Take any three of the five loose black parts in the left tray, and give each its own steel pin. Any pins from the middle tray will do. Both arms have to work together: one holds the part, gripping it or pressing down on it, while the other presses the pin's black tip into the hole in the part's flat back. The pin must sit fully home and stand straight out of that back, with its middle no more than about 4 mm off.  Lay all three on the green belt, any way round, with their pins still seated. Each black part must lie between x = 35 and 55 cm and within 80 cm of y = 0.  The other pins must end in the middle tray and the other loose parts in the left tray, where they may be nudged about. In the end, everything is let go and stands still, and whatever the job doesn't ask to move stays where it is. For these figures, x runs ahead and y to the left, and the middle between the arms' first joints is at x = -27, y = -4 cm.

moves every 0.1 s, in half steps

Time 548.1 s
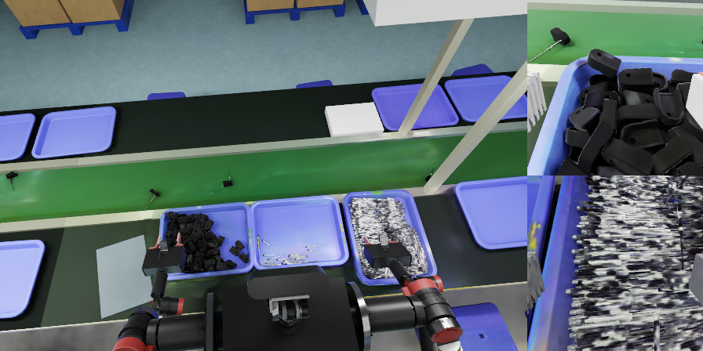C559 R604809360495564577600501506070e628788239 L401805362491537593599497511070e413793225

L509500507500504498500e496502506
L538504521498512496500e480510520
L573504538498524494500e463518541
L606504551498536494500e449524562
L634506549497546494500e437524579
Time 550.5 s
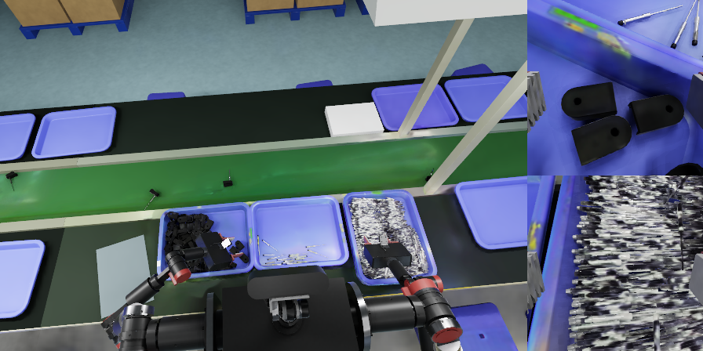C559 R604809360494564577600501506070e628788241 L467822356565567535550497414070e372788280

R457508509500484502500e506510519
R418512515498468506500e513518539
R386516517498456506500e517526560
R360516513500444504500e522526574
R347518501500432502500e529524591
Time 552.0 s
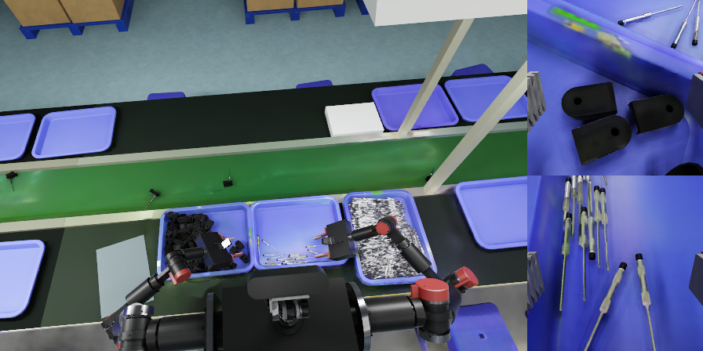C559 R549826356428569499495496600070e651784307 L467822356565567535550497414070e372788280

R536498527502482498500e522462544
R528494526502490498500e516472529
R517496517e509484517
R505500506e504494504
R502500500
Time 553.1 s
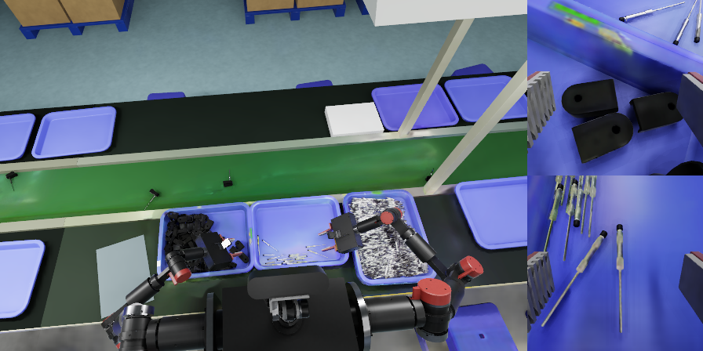C559 R554827361429571495488495599054e654778313 L467823357564568535551497414054e372788280

R500512502500500500460 L502512504500500500460
R500514502500500500469 L504512504500500500460
R500510500500500500481 L504510504500500500464
R498506500500500500493 L504510504500500500477
R500506500 L504510504500500500489
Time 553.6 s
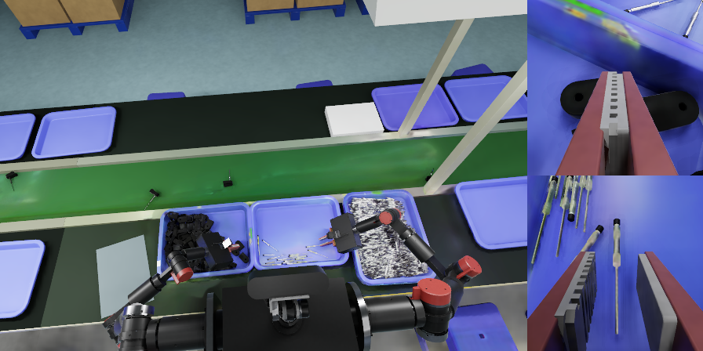C559 R554829362429571495488495599019e653779313 L467826358564568535551497414000e373789280

R500506500 L502510504
R500504500 L502506502
R500504500 L502504502
R500506502 L502504502
R500508502 L502506502
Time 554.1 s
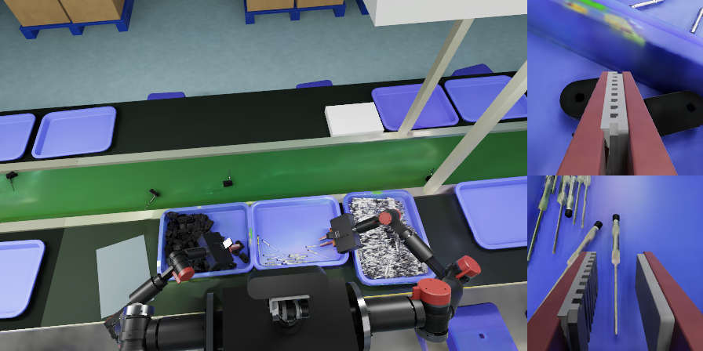C559 R554830362429571495488495599018e653779313 L468828359564568535551497414000e373789280

R500506500 L502506502
R500506500 L502506502
R500506500 L502506502
R500506500 L502504502
R500508500 L502504502
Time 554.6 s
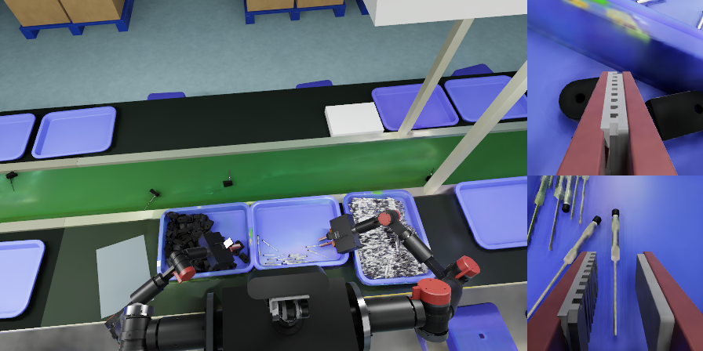C559 R554832362429571495488495599018e653780313 L468829359564568535551497414000e374790280

R500508500 L502506502
R500506500 L502506502
L502506502
L502504502
L502504502
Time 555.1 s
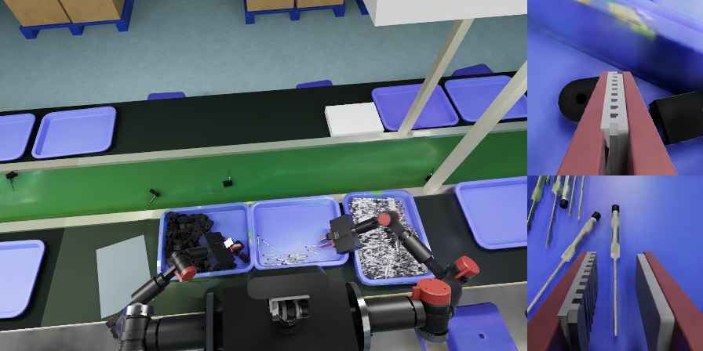C559 R554833362429571495488495599018e652780313 L468831360564568536551497414000e374790280

L502506502
hold
hold
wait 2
R490506499
R482510499
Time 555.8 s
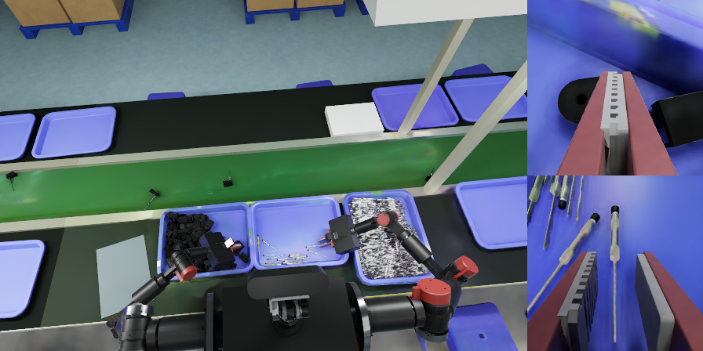C559 R553834362429571495487494599018e651781313 L469831360564568536551497414000e375790281

R480510496
R480510498
R480510498
R480510496500502500500
R486512499
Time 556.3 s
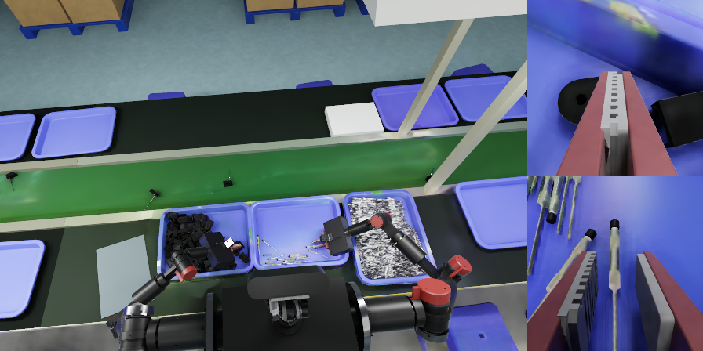C559 R548836361429571496488494599018e649782314 L469831360564568536551497414000e375790281

R492514499
R498512500
R502510500
R502506500
hold
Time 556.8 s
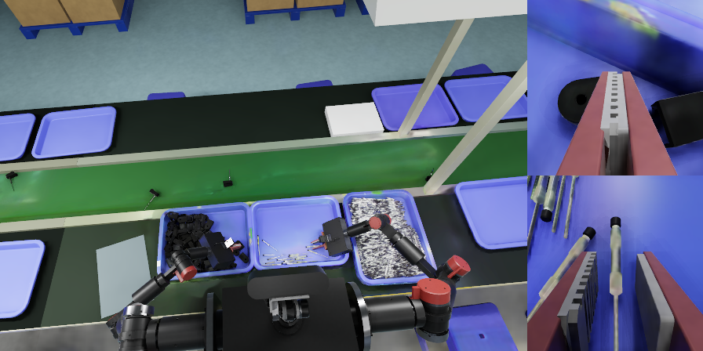C559 R547838361429570495488495599018e648783313 L469831360564568536551497414000e375790281

R500502500500500500482
R500502500500500500482
R500502500500500500491
hold
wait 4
R500490500
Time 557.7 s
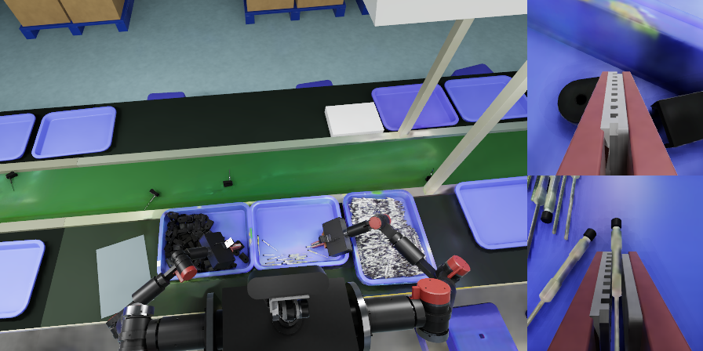C559 R547838361429570495488495599004e648783314 L469831360564568536551497414000e375790281

R500478500
R500474502
R500484500
R500484500
R498478500
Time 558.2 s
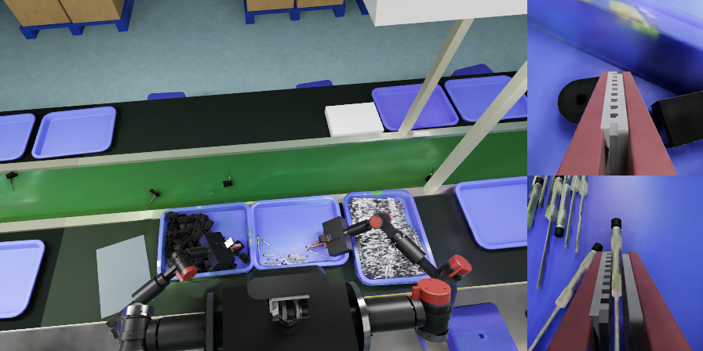C559 R547834360429570495488495599005e648782314 L469831360564568536551497414000e375790281

R498478500
R498480500
R498482502
R500482502
R500484500
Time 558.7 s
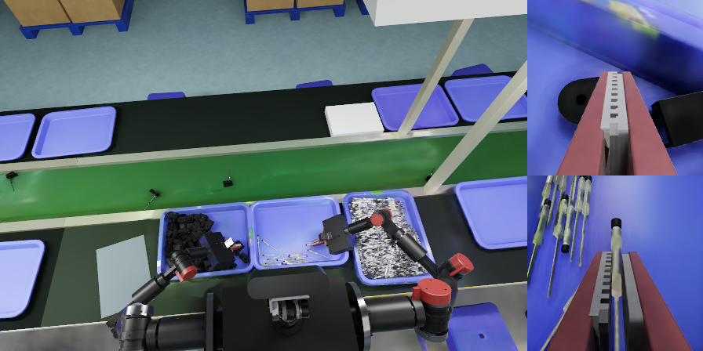C559 R546829361429570495488495599005e649781316 L469831360564568536551497414000e375790281

R498486500
R498488500
R500488500
R500490500
R500494500466534497496 L502502500
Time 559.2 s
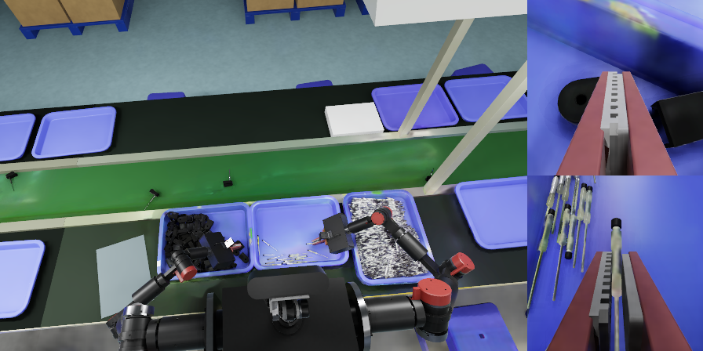C559 R546827361429571495494501600005e649780316 L469831360564568536551497414000e375790281

R500498500432568496496 L502504500
R498500500426574496496 L502504500
R500500500426574496496 L504504498
R500498500426574496496 L504504498
R500498498426574496496 L504506500
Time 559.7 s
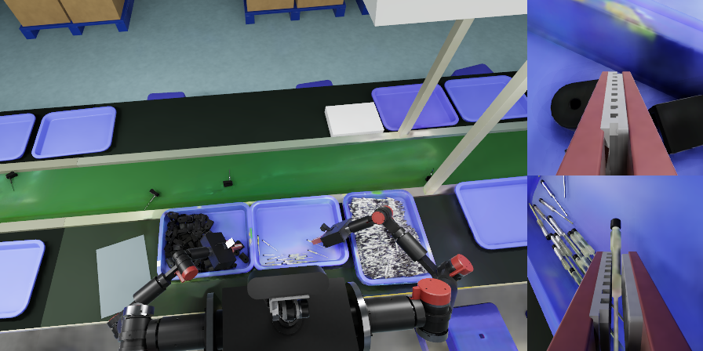C559 R546826362430571496557560555004e648782315 L470832360564568535551497414000e376791281

R500500498426574496496 L504506500
R500500500426574496496 L502504500
R498498500426574496497 L502506500
R498498500426574496497 L504506500
R500500498426574496497 L502506498
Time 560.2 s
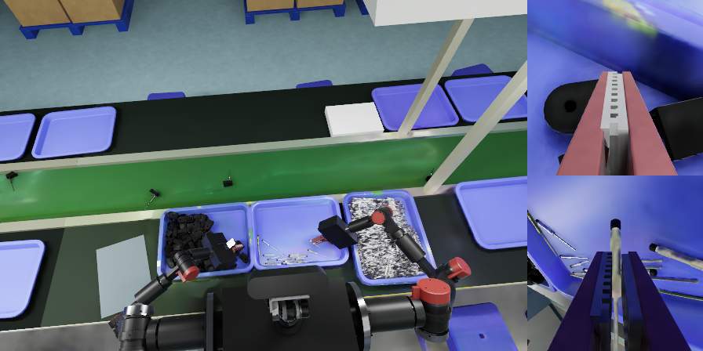C559 R546826363430571496565562456004e646784314 L471833360564568535551497414000e376791280

R500500498426574496497 L498504498
R500500500426574496497 L496506498
R500500500426574496497 L498506498
R500500500460540499497 L500504498
R498498500494506500497
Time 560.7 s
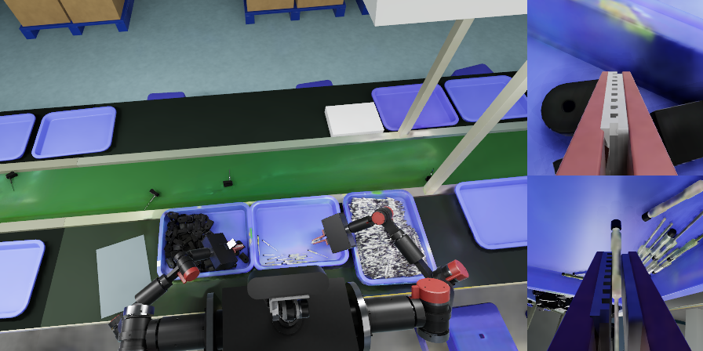C559 R547827363430571496527521406004e644785313 L471834360565567536551497414000e376791280

hold
hold
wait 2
R493500509e492502503
R475496536502504502497e468510517
R452490566504508502497e441516531
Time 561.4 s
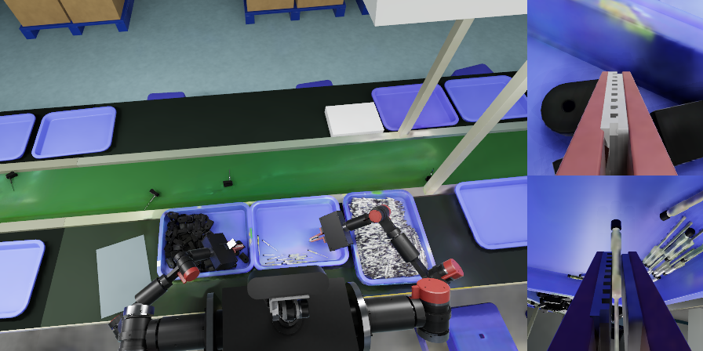C559 R543827368430571497525521405004e639787316 L471834360565567536551497414000e376791280

R429482584504510502497e412516547
R404478588504512504497e387512553
R389478581500512504497e371504552
R374478562494508502497e358492548
R367478535490502501497e354480542
